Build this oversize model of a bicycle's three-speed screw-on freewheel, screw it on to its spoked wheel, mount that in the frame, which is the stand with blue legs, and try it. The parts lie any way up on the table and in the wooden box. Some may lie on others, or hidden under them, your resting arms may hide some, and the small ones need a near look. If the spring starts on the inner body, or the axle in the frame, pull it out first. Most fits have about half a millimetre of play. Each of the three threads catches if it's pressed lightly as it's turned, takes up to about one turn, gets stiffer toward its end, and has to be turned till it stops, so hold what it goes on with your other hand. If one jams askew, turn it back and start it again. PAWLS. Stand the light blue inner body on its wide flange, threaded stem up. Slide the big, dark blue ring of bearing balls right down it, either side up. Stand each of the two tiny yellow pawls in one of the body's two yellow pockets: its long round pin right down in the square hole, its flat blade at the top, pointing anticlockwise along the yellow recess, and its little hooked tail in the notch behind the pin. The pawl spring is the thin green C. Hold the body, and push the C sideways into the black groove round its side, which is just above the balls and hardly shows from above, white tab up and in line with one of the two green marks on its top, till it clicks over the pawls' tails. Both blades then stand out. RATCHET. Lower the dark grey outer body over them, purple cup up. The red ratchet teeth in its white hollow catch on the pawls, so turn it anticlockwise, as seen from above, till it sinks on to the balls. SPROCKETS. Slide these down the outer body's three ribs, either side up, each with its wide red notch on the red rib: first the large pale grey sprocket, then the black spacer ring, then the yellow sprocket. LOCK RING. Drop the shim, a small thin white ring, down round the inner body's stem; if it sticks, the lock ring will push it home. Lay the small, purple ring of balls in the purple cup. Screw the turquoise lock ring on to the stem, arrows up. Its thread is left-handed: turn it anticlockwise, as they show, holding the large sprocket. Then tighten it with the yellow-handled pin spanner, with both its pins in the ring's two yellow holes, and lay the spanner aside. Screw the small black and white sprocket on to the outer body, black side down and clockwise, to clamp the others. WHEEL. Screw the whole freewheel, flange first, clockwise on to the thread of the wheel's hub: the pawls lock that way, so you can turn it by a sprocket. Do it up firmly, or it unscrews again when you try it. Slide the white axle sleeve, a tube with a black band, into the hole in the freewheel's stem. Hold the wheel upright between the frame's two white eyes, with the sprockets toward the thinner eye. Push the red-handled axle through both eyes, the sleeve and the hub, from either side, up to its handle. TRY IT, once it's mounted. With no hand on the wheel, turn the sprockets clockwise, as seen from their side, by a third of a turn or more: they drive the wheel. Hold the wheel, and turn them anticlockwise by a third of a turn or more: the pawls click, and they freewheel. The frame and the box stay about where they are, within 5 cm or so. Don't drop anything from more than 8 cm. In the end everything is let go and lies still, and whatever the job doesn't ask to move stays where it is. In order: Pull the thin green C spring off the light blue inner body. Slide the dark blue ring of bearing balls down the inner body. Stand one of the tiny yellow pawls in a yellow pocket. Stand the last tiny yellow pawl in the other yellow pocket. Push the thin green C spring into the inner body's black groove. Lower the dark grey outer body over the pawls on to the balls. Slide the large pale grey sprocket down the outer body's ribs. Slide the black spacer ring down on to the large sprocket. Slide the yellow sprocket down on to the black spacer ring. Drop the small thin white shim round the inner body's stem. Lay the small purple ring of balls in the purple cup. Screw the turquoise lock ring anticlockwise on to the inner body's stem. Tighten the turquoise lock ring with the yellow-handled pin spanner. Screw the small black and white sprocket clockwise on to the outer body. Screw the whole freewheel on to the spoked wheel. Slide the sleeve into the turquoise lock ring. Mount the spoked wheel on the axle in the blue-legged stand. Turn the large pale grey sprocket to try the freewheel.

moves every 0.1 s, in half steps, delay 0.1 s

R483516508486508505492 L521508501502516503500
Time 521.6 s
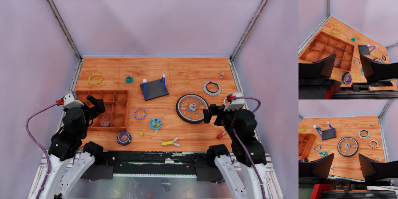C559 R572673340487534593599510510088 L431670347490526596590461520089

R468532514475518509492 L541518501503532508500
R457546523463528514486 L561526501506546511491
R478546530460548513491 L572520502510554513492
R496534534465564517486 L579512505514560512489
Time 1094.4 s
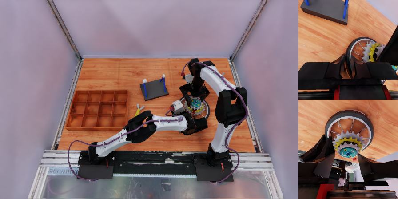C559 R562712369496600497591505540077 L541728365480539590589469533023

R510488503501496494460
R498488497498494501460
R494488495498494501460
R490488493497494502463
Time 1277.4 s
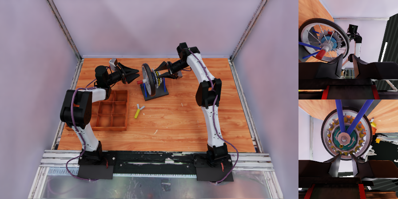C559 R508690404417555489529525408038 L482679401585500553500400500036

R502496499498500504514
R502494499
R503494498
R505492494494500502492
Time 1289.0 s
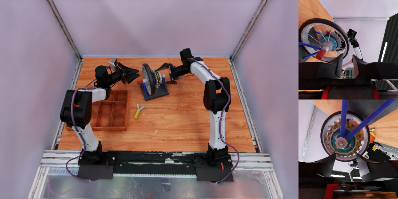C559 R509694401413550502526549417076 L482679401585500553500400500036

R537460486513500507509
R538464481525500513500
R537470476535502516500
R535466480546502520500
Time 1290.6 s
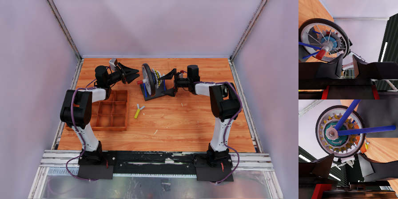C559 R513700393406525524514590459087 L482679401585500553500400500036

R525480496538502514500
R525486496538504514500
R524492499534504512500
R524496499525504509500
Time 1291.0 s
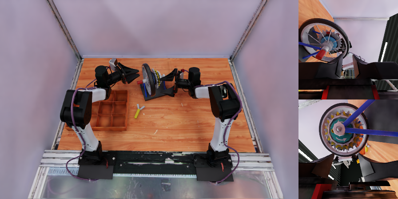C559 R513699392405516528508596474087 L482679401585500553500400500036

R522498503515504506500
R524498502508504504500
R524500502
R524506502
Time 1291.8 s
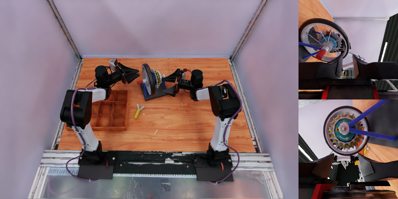C559 R516699393406510532505598482087 L482679401585500553500400500036

R499500496
hold
hold
hold
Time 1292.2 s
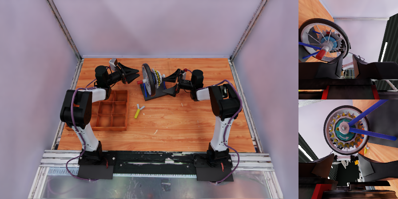C559 R517699392406510531505598482087 L482679401585500553500400500036

hold
R491496505489498496500
R480488507477494493500
R475488514475494491500
R471484518482494493500
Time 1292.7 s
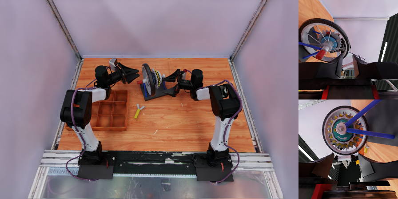C559 R516699393406513530506597476087 L482679401585500553500400500036

R467492510491496495500
R466500506495496496500
R470504508
R474504515
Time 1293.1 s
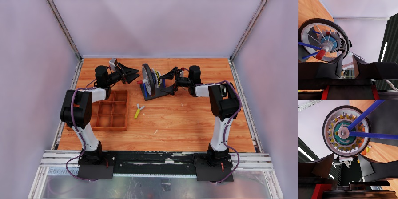C559 R513698394405516527508596472087 L482679401585500553500400500036

R473502518
R472498519
R477496515
R481496515
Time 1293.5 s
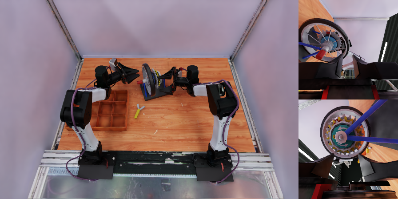C559 R511699395405516526508595472087 L482679401585500553500400500036

R487494513
R487494513500504497460
R489494511499504498460
R489494511499504498460
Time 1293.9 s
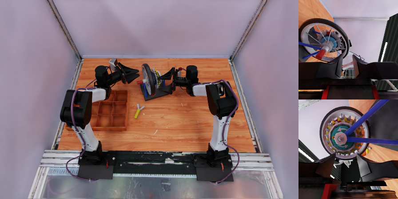C559 R510699396405516526509595471063 L482679401585500553500400500036

R487492510502502499460
R490496507500502497460
R491500505500502497462
R491500505500502497462
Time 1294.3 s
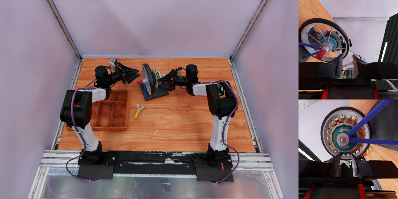C559 R510698396405516526508595471038 L482679401585500553500400500036

R491502505502502499462
R491500505
R491502505
R491500505
R491502505
R491502505
R491500505
R491500505
R491502505
R492498509488502494490
R491492512475500491490
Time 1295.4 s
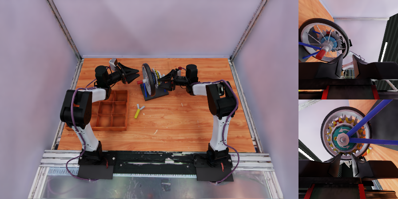C559 R510698396405517525509595470038 L482679401585500553500400500036

R493490513463500488490
R493488513458502484490
R491488515455504481490
R491490515457506480490
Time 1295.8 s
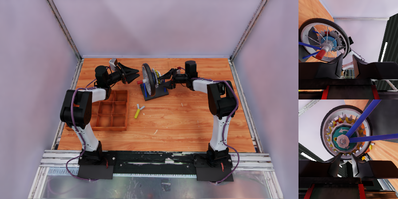C559 R510696397405524519513588454038 L482679401585500553500400500036

R491492515457506480490
R491494515459504479490
R491498512472504484490
R493502508486504488490
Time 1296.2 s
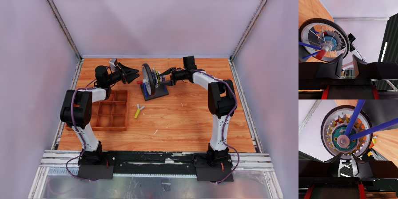C559 R509694399407535512519573434038 L482679401585500553500400500036

R494506505498504491490
R494506505502502493490
R495506504504502495490
R495506504504502495490
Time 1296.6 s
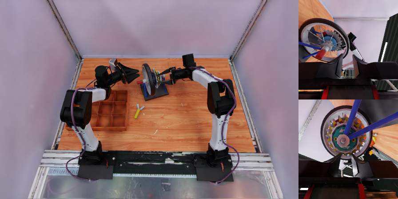C559 R509693399408538511520569431038 L482679401585500553500400500036

R495506504
R495506504
R492502506491502492490
R490498507476500485490
R489496511464500482490
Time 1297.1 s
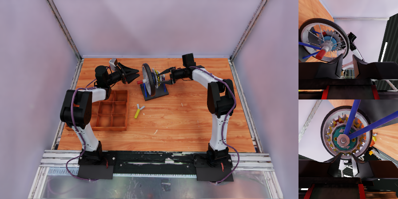C559 R509693400409539510521567429038 L482679401585500553500400500036

R490496513458500482490
R489496511458500482490
R489498511459500483490
R490500507473500488490
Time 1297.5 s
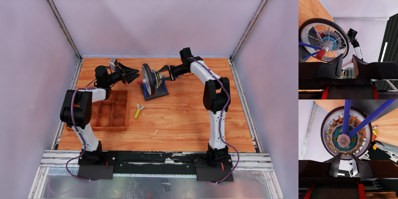C559 R508692402412548499526547416038 L482679401585500553500400500036

R490502507473500488490
R492502509470498488490
R490504507474498489490
R493506500485498497490
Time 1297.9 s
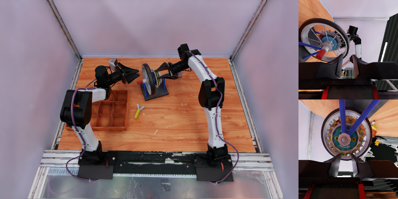C559 R508691404416553491529530409039 L482679401585500553500400500036

R493508498
R493508498
R493508498
R493508498
R493508498
R493506498
R493506498
R493508498 L505500504
R493508498 L509500505
R493508498 L512498506
R493508498 L516498508
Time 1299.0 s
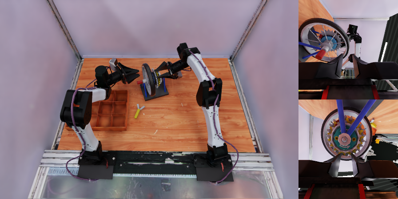C559 R508691404417554489529527408039 L483679401585500553500400500036

R493508498 L519498511
R493508498 L515498513
R493506498 L517502515
R493506498 L518508517
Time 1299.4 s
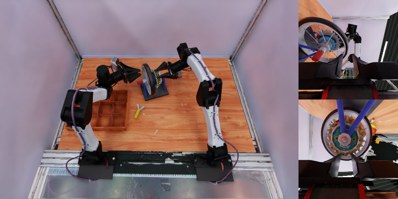C559 R508691404417554489529527408039 L485678401585499553500400498036

R493508498 L517510515
R493506498 L518510514
R493506498 L518508514
R493508498 L515508513
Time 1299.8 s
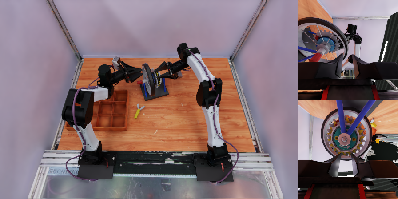C559 R508691404417554489529527408039 L487678402585498553500400498036

R493508498 L518510514
R493506498 L518512514
R493508498 L517512515
R493508498 L518510514
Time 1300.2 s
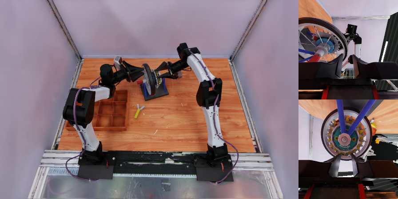C559 R508691404417554489529527408039 L489677402585498553499400498036

R493506498 L519510515
R493506498 L518510514
R493508498 L518510514
R493506498 L518512514
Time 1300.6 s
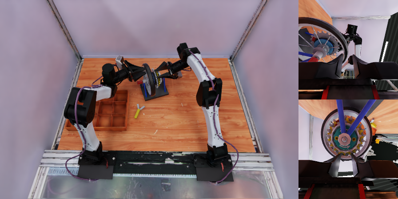C559 R508691404417554489529527408039 L492677403585498553499400498036

R493506498 L515510513
R493508498 L513510513
R493506498 L509510511
R493506498 L506510511
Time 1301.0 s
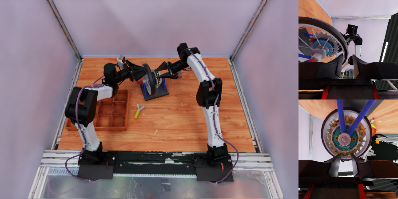C559 R508691404417554489529527408039 L493677404585499553499400498036

R493506498 L505512509
R493506498 L505512509
R493506498 L505510506
R493506498 L502506503
